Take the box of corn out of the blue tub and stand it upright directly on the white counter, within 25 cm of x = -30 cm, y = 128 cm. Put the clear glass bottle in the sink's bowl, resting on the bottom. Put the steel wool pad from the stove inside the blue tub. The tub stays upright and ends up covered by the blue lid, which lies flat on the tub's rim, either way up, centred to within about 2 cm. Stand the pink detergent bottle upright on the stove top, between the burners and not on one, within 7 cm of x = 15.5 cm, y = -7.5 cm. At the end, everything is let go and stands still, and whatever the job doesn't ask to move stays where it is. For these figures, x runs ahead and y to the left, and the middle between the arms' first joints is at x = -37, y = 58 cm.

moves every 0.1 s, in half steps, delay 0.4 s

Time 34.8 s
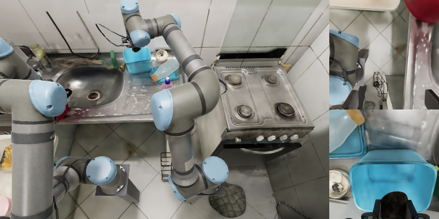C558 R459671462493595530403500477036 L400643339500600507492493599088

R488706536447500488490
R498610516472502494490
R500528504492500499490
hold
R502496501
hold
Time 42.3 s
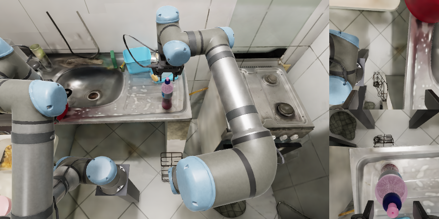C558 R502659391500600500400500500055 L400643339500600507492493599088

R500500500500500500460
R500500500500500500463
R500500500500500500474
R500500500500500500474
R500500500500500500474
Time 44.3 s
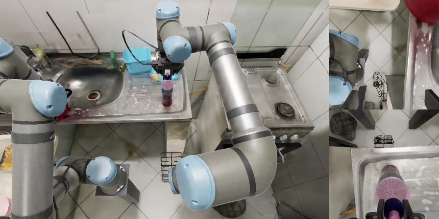C558 R502653390500600500400500500027 L400643339500600507492493599088

R499468502
R500480500
R500492500
hold
hold
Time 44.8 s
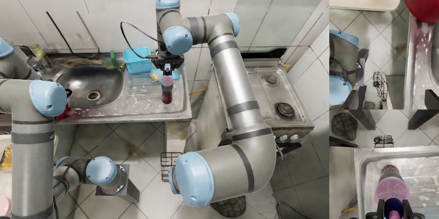C558 R502647390500600500400500500027 L400643339500600507492493599088

R506500511
R529506541
R565514586
R608524624
R654534650
R701546662
R749556659
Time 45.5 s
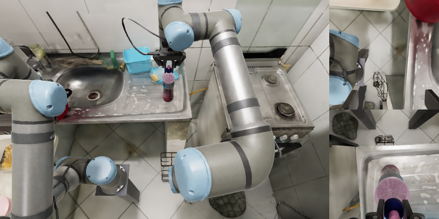C558 R506645395500600500400500500027 L400643339500600507492493599088

R671538597
R694542580
R741552570
R717546561
R717550533
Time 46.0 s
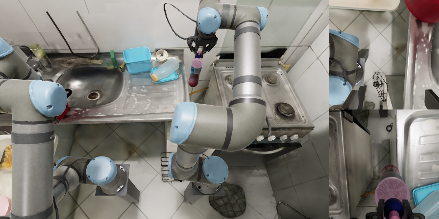C558 R547655428500600500400500500027 L400643339500600507492493599088

R747558510
R721550507
R697550485
R702552467
R753566446
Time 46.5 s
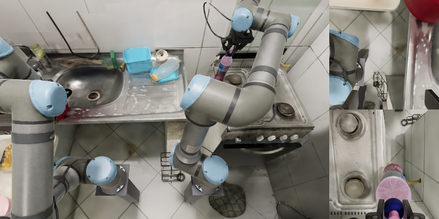C558 R586664440499600500400499499027 L400643339500600507492493599088

R684550447
R613530463
R549512485
R513502499
hold
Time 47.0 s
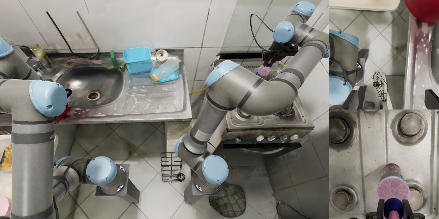C558 R646679434500600500400500500027 L400643339500600507492493599088

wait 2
R499510502
R500524500
R498526499
R498518499
R500512500
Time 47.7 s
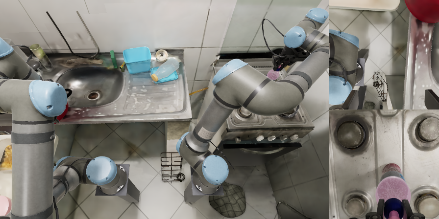C558 R656682430500600500400500500027 L400643339500600507492493599088

R500508500500500500534
R500504500500500500534
R498502499500500500534
R498502499500500500524
R498500499500500500512
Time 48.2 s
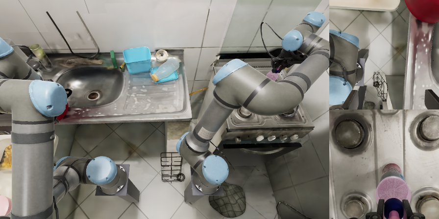C558 R656686430500600500400500500027 L400643339500600507492493599088

hold
hold
hold
hold
hold
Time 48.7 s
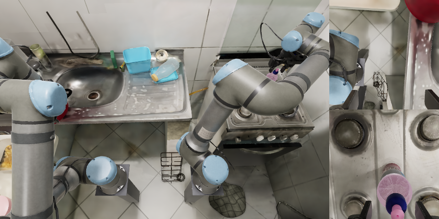C558 R656686430500600500400500500060 L400643339500600507492493599088

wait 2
R500488500
R501476498
R501466498
R501466496
R501466496
R501466496
R503466497
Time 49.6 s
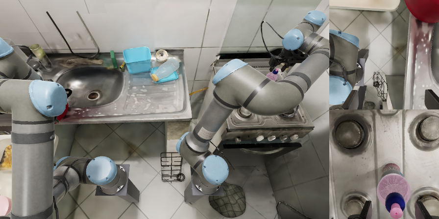C558 R656684430500600500400500500060 L400643339500600507492493599088

R503474497
R504476491500500500528
R502478484500500500528
R504472480500500500526
R504472480500500500513
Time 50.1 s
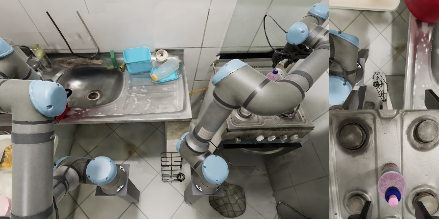C558 R656676430500600500400500500060 L400643339500600507492493599088

R504472480
R504472480
R503472482
R503476486
R503486493
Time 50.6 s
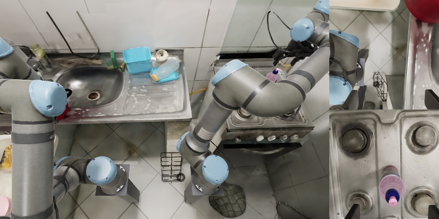C558 R656672427499600500400499500088 L400643339500600507492493599088

R503496497
hold
hold
hold
L502498511500498500500
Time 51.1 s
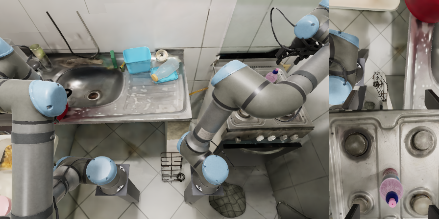C558 R656666423499600500400499500088 L400643339500600507492493599088

L509490542500494500500
L521482590498488499500
L539478636498482499500
L560482676499476497500
L584490704499472497500
L607504726497470497500
L636524735494468498500
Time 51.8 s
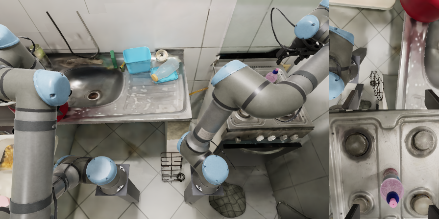C558 R656666423500600500400500500088 L402641349500600506487494599088

L659546736496468499500
L677566724496468499500
L687582702496470499500
L688594674496470499500
L678600643498474499500
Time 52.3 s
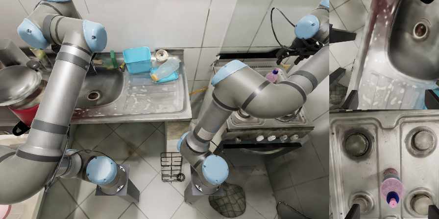C558 R656666423500600500400500500088 L426642398500600504464496593088

L652594611498478499500
L618576578498484499500
L574548546498490499500
L533522519
L509504505
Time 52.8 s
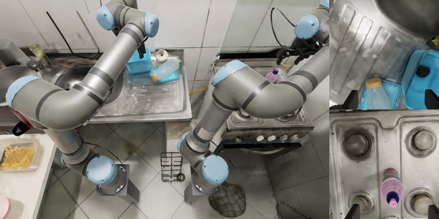C558 R656666423500600500400500500088 L467662440501600502444499583088

hold
hold
hold
hold
L544552524500494500500
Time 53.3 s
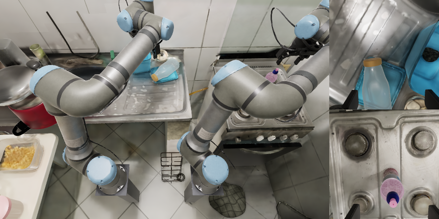C558 R656666423500600500400500500088 L480670448501600501439500579088

L627650560497482501500
L659692566497478501500
L601628537497486501500
L529538509
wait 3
L499512497
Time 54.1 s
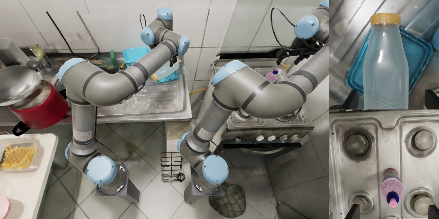C558 R656666423500600500400500500088 L501696457500600500431501572088

L500524494
L500530494
L501530492
L503528493
L503528493
L502528494
L501528496
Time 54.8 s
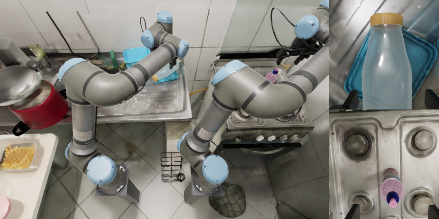C558 R656666423500600500400500500088 L501700456500600499431501573088

L501530498
L503532499
L503524499
L502512501500500500460
L502504501500500500460
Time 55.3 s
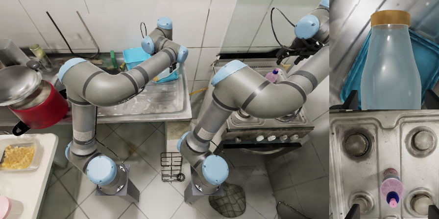C558 R656666423500600500400500500088 L501707455500600500431501573088

L500502500500500500460
L500502500500500500460
L500502500500500500460
L500502500500500500460
hold
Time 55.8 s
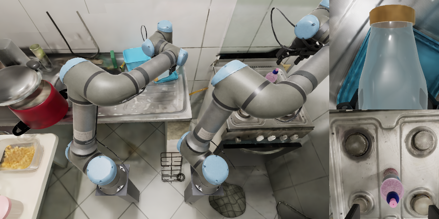C558 R656666423500600500400500500088 L501710455500600500431501573077

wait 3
L500490500
L500478500
L500466500
L502460501
L502460501
L502462501
L502466501
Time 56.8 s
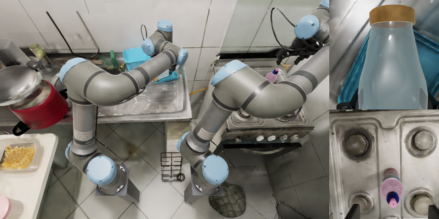C558 R656666423500600500400500500088 L501709454500600499431501573077

L502466501
L502464501
L502460501
L502460501
L502462501
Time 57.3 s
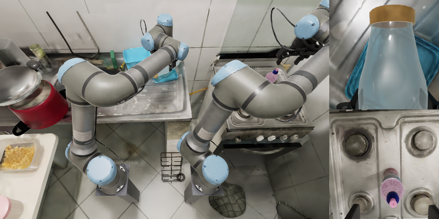C558 R656666423500600500400500500088 L501702454500600499431501573077

L502462501
L500466500
L500464500
L500464500
L502460501
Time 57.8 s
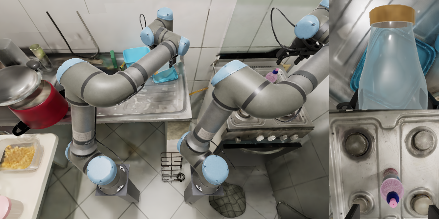C558 R656666423500600500400500500088 L501694455500600499431501573077

L502462501
L502462501
L502462501
L500464500
L500476500
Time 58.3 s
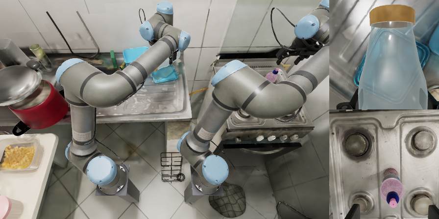C558 R656666423500600500400500500088 L501687454500600499431501573077

L500490500
L502494501
L502494501
L502494501
L500496500
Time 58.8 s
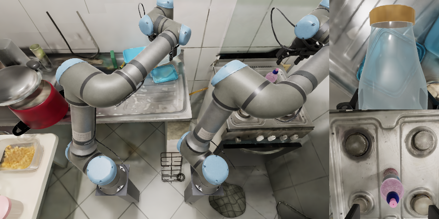C558 R656666423500600500400500500088 L501681455500600499431501573077

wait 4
L488498504500494500490
L451496511500480500490
L398492520499460502490
L343488523497440501490
L301484519497424501490
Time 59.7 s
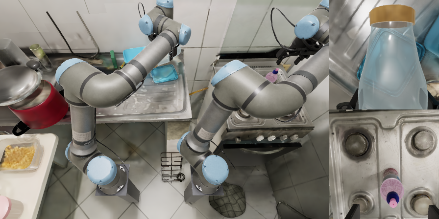C558 R656666423500600500400500500088 L501681455500600500431501572077

L269482509498410499490
L251482493497402501490
L242482474496396500490
L247484455496396500490
L258486438496396499490
